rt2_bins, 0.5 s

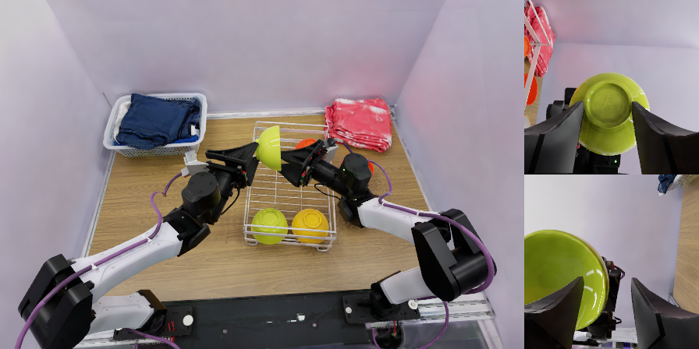R 334 -54 266, 63 77 5, -1 7 -100, 50. L 324 21 315, 92 -39 1, 2 7 100, 52. Camera -134 25 896, 56 -3 -83, -6 -100 0

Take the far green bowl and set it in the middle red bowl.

0 128 128 129 128 127 127 227 128 128 128 128 128 128 223
